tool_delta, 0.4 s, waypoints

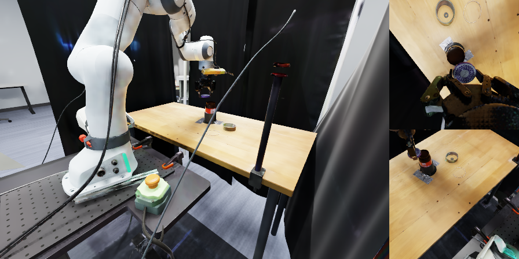R 69 217 1077, 0 100 0, -93 0 -37, 67. Camera 383, 0 39 92, 100 0 0

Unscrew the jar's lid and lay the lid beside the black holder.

R441520505500500564460
